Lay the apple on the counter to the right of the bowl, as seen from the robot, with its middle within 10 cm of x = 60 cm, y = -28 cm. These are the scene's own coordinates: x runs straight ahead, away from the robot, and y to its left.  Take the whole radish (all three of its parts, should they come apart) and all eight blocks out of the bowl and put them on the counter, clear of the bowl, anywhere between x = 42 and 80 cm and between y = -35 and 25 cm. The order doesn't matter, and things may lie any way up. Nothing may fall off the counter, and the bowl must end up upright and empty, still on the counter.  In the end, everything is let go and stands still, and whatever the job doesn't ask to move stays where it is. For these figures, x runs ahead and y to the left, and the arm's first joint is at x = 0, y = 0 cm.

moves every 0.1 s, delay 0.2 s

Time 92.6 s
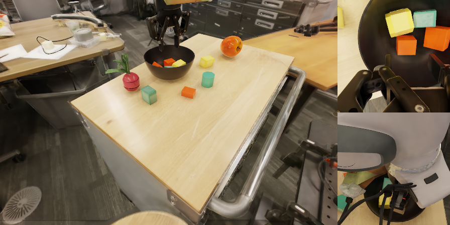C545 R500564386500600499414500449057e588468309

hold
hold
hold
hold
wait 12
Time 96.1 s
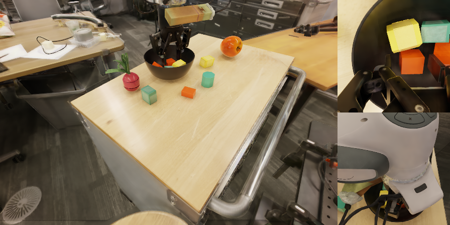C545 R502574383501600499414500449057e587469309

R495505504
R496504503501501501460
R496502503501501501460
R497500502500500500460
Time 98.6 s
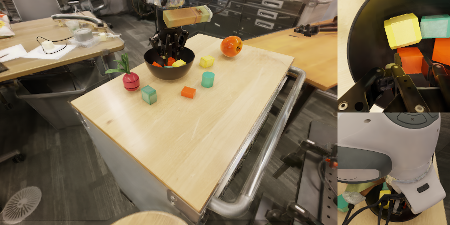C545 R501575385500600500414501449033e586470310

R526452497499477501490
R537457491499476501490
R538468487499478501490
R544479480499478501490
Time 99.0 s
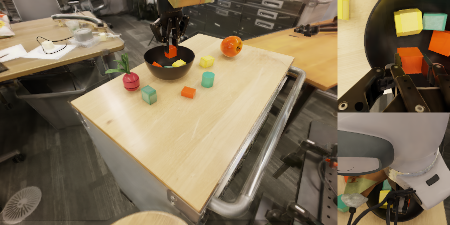C545 R503563387501600501422501438033e589467308

R548486475499478501490
R546490475499479501490
R548493475499479502490
R549496475500478503490
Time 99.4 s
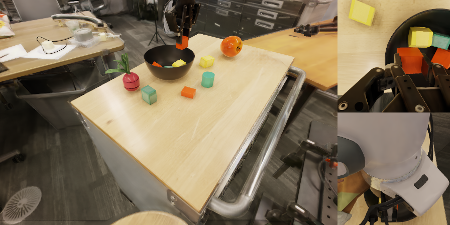C545 R513557385502600500435501424033e596459305

R545498477501480503490
R545506476501479504490
R544512476501478504490
R539515478501480504490
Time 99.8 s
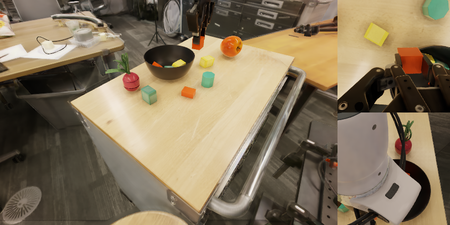C545 R525556381503600499449500414033e604453300

R533523480501480504490
R526527482501480504490
R521528484501481504490
R515521488501486504490
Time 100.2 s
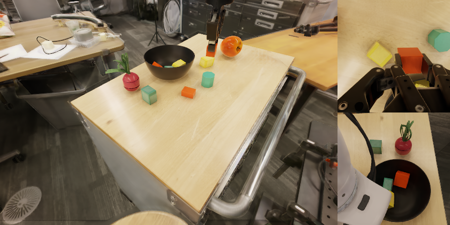C545 R536561377503600499465500406033e609450296

R510517491501488504490
R506514493502489504490
R504513494502490504490
R504513495501491504490
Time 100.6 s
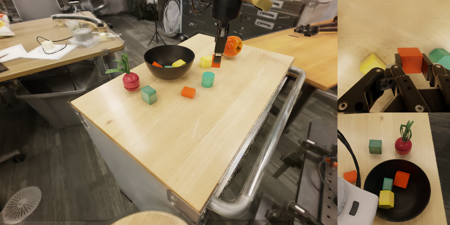C545 R540569374502600499477499403033e609449296

R503511497501492503490
R502510498501493503490
R501510499501494503490
R500511499501495503490
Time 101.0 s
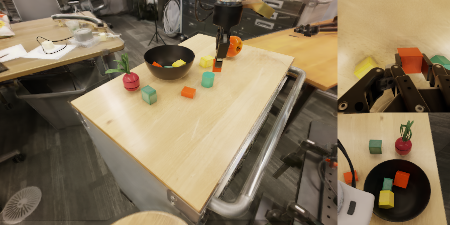C545 R541572373502600499483499401033e609449296

R501512500501495503490
R501511500502496503490
R501508500502496503490
R501505500502497503490
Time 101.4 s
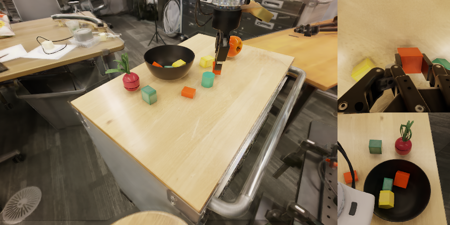C545 R541574373502600499486499401033e609450297

R501502499501497503521
R501501499501497503521
R501501499501497503521
R502501499501498503513
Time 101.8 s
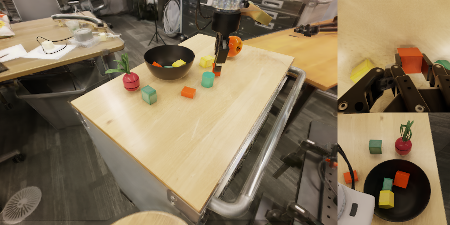C545 R541576373502600499486499401036e608450298

R502500498
R501498497
R500497497
R500496497
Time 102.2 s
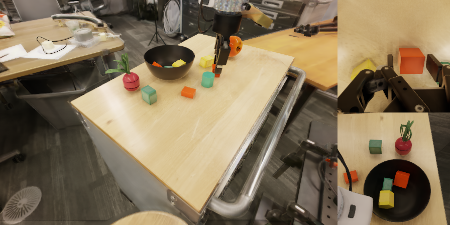C545 R541577374500600500488500401053e609450298

R499497498
R499498498
R499500499
hold
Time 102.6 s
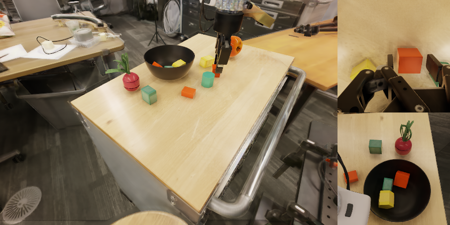C545 R541576373499600500489500401053e610450297

hold
hold
hold
hold
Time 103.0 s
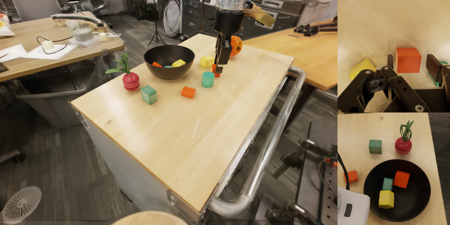C545 R541576373499600500488500401053e610449297

R497492501499501500500
R495483502498503501500
R486477505496509505500
R479472507493514507500
R473473510491518508514
R470475512489520508514
R467479513487521508510
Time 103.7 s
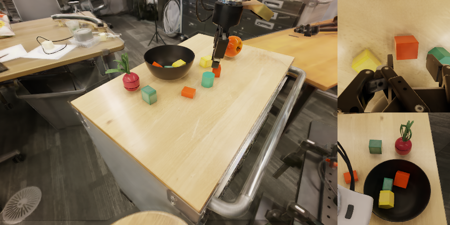C545 R537570374492600497481495402054e610449297

R464483514486522508500
R462487515485522507500
R461488516484522506500
R460489516484522506500
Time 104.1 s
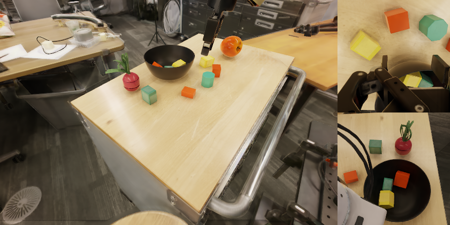C545 R528562376480597489464482409066e610450298

R459489516483522505500
R459490516482521505500
R458490515481520505500
R460493515482519504500
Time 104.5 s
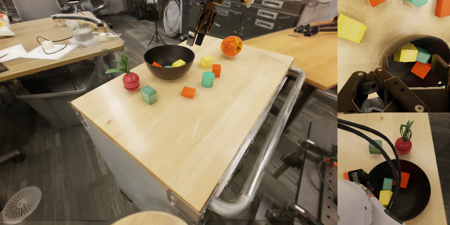C545 R518558379469593481448466421066e607454304

R464496513483517503500
R471499510486513501500
R475503507487511501500
R479505505488510500500
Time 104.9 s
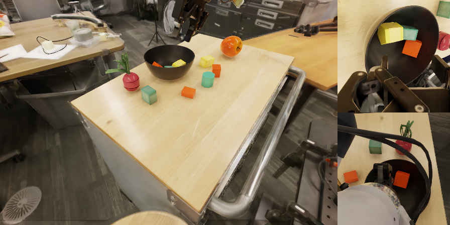C545 R508555382459587473439452437066e604458309

R482507503489509500500
R486508502492506499500
R489510500494504499500
R491510499495503498500
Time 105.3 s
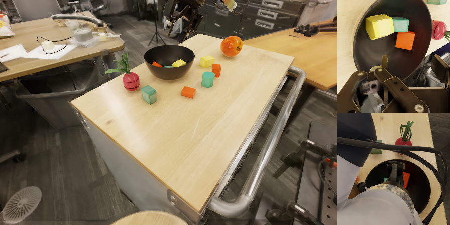C545 R503555383455584470435446446066e602461313

R491511499495503498500
R492510500496503498500
R493508501496503498500
R494507502497503498500
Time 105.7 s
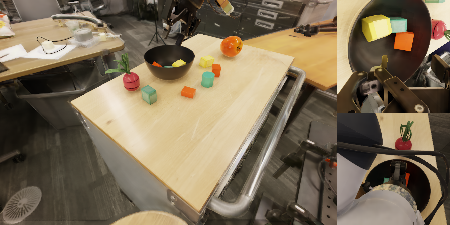C545 R501557382454583468435444448066e601463314

R495505502497503498500
R495504503498503498500
R495504503498502498500
R495504503498502498500
R496504502498502498500
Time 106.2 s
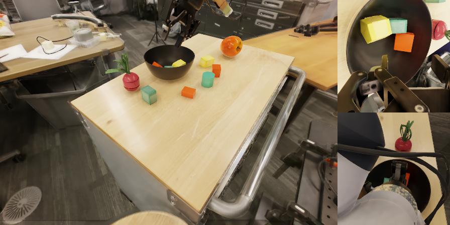C545 R500558382454583468435444449066e601463314

R498504502
R500503501
hold
R502500499
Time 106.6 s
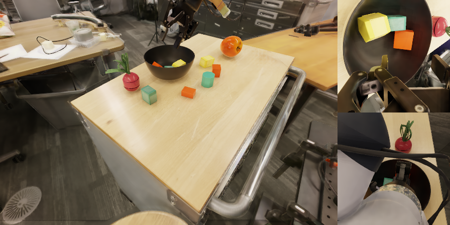C545 R499559382454582467433443452066e600465315

R503499498
R503499499
R502500499
R502500499
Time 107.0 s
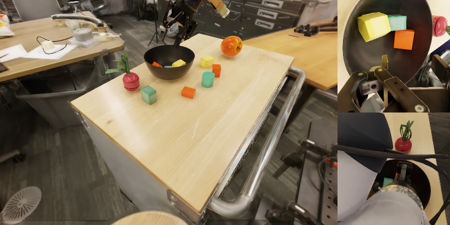C545 R499559383454583467433444452066e600465316

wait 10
R497505497
R493510496
R489516495
R486521496
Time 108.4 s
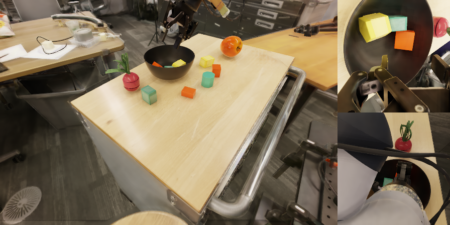C545 R499559382455583467433444452066e599465316

R484524497
R483527498
R483527498
R484526498
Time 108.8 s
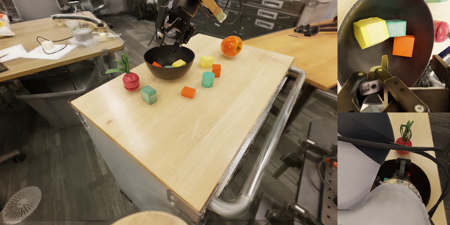C545 R496563379456583466433444451066e598466316

R487520500
R488518500
R489515500
R490515500501502502500
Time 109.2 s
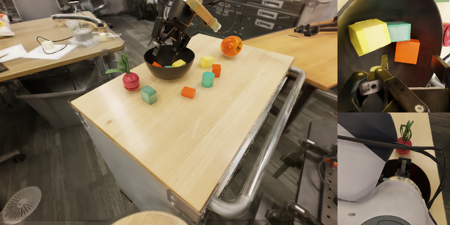C545 R494569377457583466432445451066e596468317

R490514500501502502500
R491513500501502502500
R491513499501502503500
R491513499500502503500
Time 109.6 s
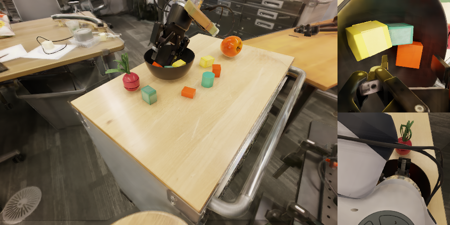C545 R493572376457584466432445451066e595469317

R492512499500502503500
R492510501500501503500
R492508502501501503500
R492506503501501503500
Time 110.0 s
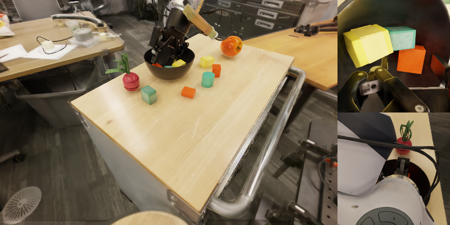C545 R492574375457584466432445451066e594470317

R492505503501502503500
R493505504501502503500
R493505504501502503500
R494504503500501503460
R496503501500500502460
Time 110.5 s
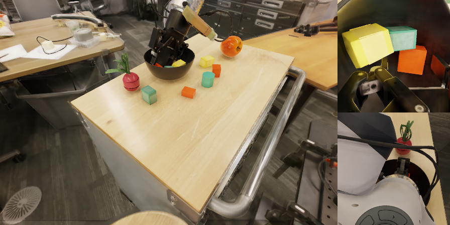C545 R491575375457584467432446451066e594470317

R497502501500500502460
R498500501500499502460
R499499501500499501460
R500499501500499501462
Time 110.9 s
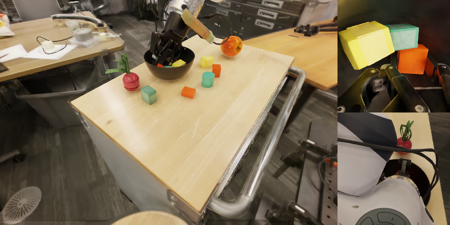C545 R490576375455583467432444452041e594471318

R500499501500500500462
R500499501500500500462
hold
hold
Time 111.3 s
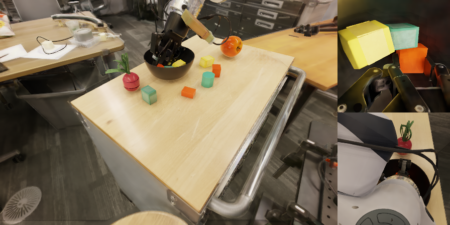C545 R490576375455583467433444451038e594471317

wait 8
R503490502501498500490
R505479505502496499490
R508464502506490498490
R513452497510484496490
R516449482513480495490
R518451469514478494490
R518465455514477492490
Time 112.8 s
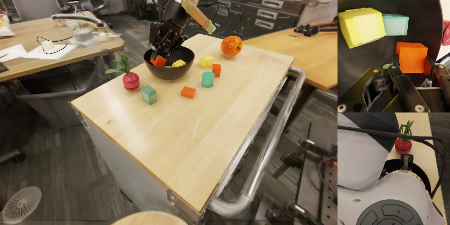C545 R490567377457585468437447443038e595469316

R520479447514478491490
R520491453511483492490
R522499453511484492490
R523503454512483492490
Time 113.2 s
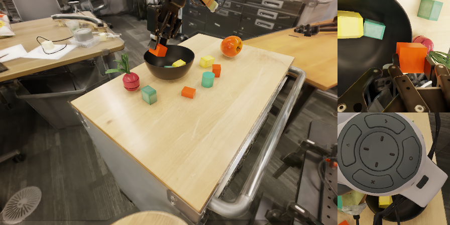C545 R491556367467590472449458425038e597461309

R522505463511486493490
R520507461512485492490
R520509459513484492490
R519508465512486493490
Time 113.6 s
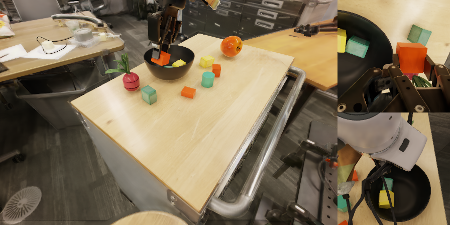C545 R494557355477594475459467415038e598457302

R518512464513486493490
R519516464513485492490
R518515470512487493490
R516520474511488492490
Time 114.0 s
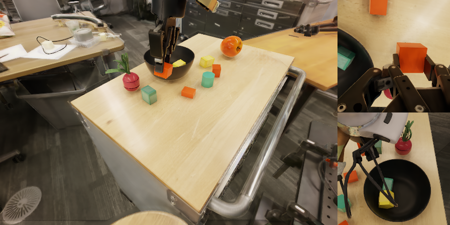C545 R496560344487597481470478407038e599454296

R515522480511489492490
R514522484511490492490
R511516490508494495490
R508515494507495496490
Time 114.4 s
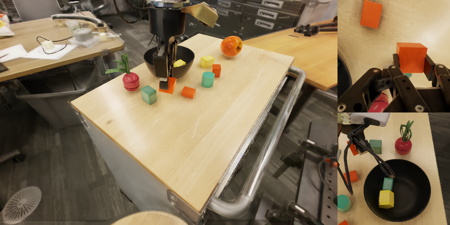C545 R498567336497599489482488402038e598453293

R506515499507496496490
R506516501507497496490
R504515500506497496490
R503511500505498497490
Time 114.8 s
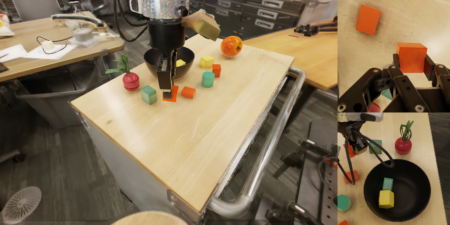C545 R500571334501600493489494401038e597453292

R503510501505499498490
R503509502504500498490
R503510503504500498490
R503511503504500498490
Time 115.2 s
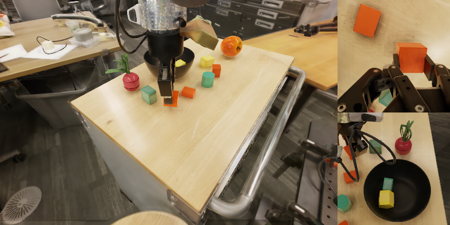C545 R500575333504600496492496400038e595454293

R502508503504501499490
R502505503504501499490
R502503503504501499490
R502501503504501499521
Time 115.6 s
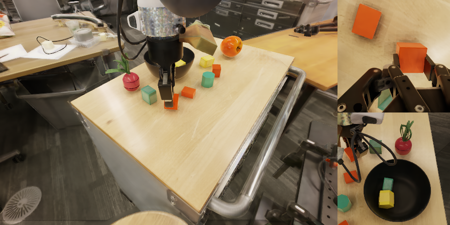C545 R500577333505600496493496400038e594455293

R502501503504501500521
R502501503504501500521
R503501502503501500513
R504500500
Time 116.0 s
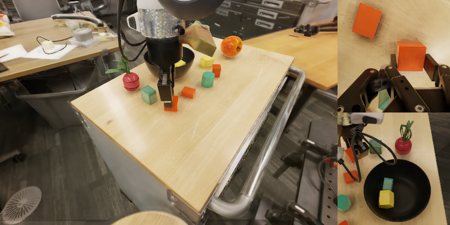C545 R500577333505600497493498400049e594455293

R504499500
R503498500
R503497500
R502497499
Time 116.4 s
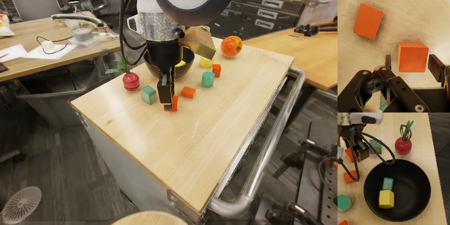C545 R500578334505600499492500400058e593455293

R502497499
R501498499
hold
hold
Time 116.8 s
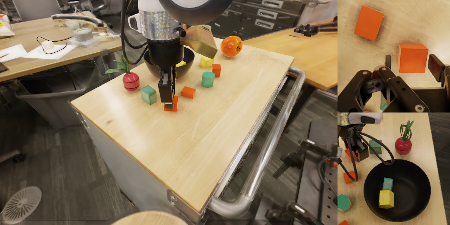C545 R501578334505600500492500400058e594455292

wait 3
R499489502499497500500
R499478504499495500500
R499463512499487500500
R500452519498479500500
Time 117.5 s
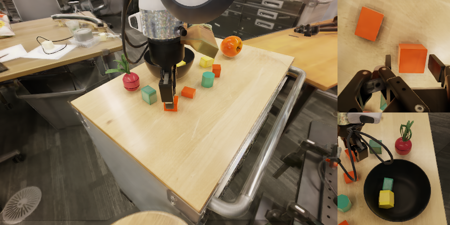C545 R501577334505600500492500400058e595454292

R500453530498475500491
R501460538497474500491
R500474534497479500493
R499485537496479500500
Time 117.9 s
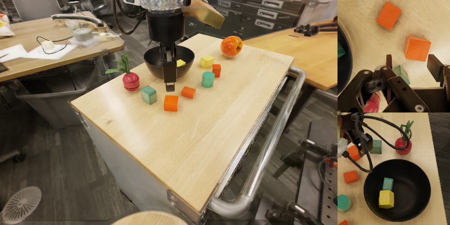C545 R501565340503600502509502400052e598452291

R497493539496478500500
R495497535496480500500
R494501539496479500500
R493503540496479500500
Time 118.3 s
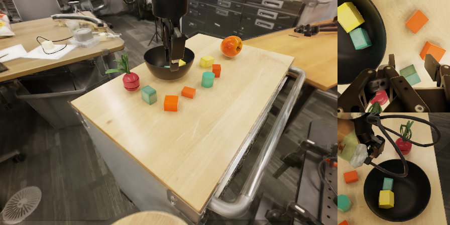C545 R502558351502600503528502404048e599452293

R493504538496480500500
R493504535496482500500
R493504530497484500500
R493504525497486500500
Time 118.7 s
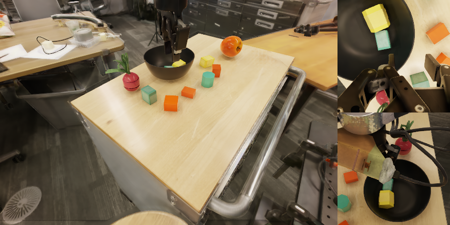C545 R502558361501600503544502410048e598455298

R493504521497488499500
R494504516497490499500
R494506512497493499500
R495509509497494499500
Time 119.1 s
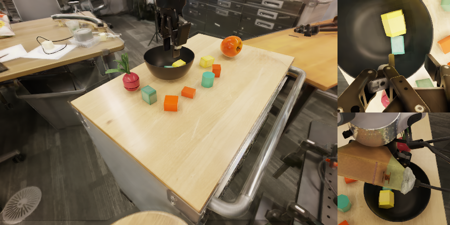C545 R502559368500600502554502416048e596458301

R496511507497495499500
R496512506497495499500
R496512507497495500500
R496509506498496500500
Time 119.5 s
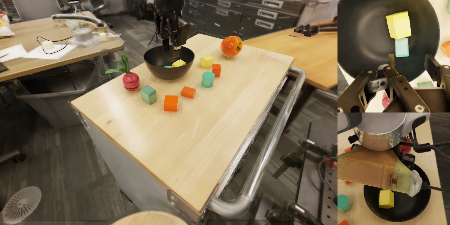C545 R501560370500600502557501418048e595459303

R496506507498497500500
R495504506498497501500
R494503506498497501500
R494503506498497501500
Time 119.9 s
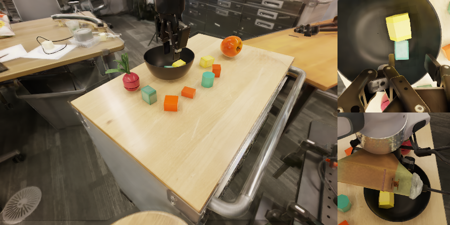C545 R502562370501600501558501418049e595460304

R494503506498497501500
R495503505498498500500
R497503503
R499502501
hold
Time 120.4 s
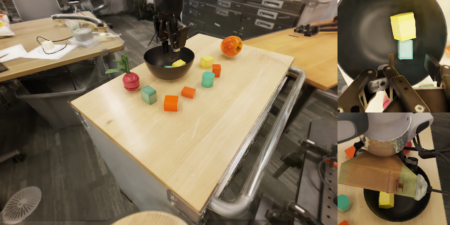C545 R500563371500600501559501419049e594461305

R501499498
R501498498
R502498498
R502499499
